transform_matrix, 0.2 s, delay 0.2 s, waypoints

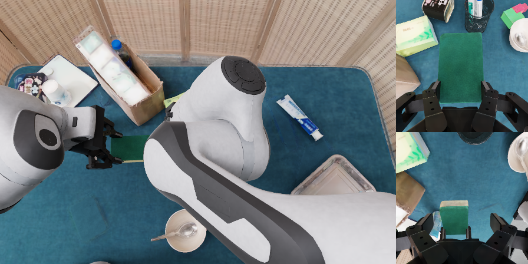R 353 68 267, -3 41 -91, -100 -9 -1, 85. L 360 200 194, 6 -46 -89, -99 -10 -2, 54. Camera 161 -7 865, 36 -1 -93, 4 -100 2
right matrix: 0.081 -0.996 -0.028 0.353 -0.907 -0.085 0.413 0.068 -0.413 -0.008 -0.910 0.267; gripper: 0.085
left matrix: 0.082 -0.995 0.061 0.360 -0.884 -0.100 -0.456 0.200 0.460 -0.017 -0.888 0.194; gripper: 0.054

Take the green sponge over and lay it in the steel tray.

right matrix: 0.053 -0.998 -0.027 0.356 -0.884 -0.060 0.464 0.079 -0.465 -0.001 -0.885 0.256
left matrix: 0.079 -0.996 0.039 0.350 -0.880 -0.088 -0.466 0.183 0.468 0.002 -0.884 0.204; gripper: 0.014
